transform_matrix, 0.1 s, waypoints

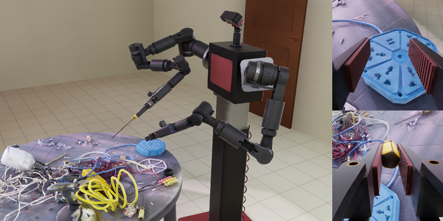R 457 -68 162, 81 18 -55, -7 -91 -40, 17. L 435 88 90, 30 -80 -52, -94 -35 0, 48. Camera 933 1679 841, -32 -88 -34, -94 34 0
right matrix: 0.575 -0.072 0.815 0.457 -0.364 -0.915 0.176 -0.068 0.733 -0.397 -0.553 0.162; gripper: 0.017
left matrix: 0.182 -0.935 0.304 0.435 -0.491 -0.354 -0.796 0.088 0.852 -0.004 -0.524 0.090; gripper: 0.048

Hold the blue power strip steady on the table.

right matrix: 0.563 0.019 0.826 0.463 -0.277 -0.938 0.209 -0.078 0.779 -0.347 -0.523 0.149; gripper: 0.000
left matrix: 0.179 -0.935 0.307 0.435 -0.480 -0.355 -0.802 0.088 0.859 -0.004 -0.512 0.090; gripper: 0.050
